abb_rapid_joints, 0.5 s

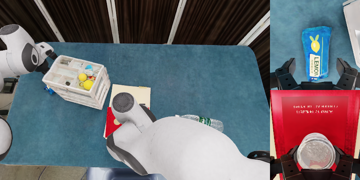R joints 21 16 12 -144 -9 159 87, 386 7 44, 0 0 -100, -100 2 0, 55. L joints 16 37 -1 -100 2 130 6, 614 414 63, -12 -1 -99, -61 -79 8, 70. Camera 243 -28 859, 35 0 -94, -1 -100 0
T_ROB_R: MoveAbsJ [20.7,16.0,11.5,-143.7,-9.3,159.0,86.7], vmax, fine, tool0;
T_ROB_R: g_MoveTo 54.5;
T_ROB_L: MoveAbsJ [15.8,36.9,-1.2,-100.4,2.4,130.4,5.9], vmax, fine, tool0;
T_ROB_L: g_MoveTo 70.1;

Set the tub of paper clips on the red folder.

T_ROB_R: MoveAbsJ [20.7,16.0,11.5,-143.6,-9.4,159.0,86.8], vmax, fine, tool0;
T_ROB_R: g_MoveTo 85.0;
T_ROB_L: g_MoveTo 70.0;
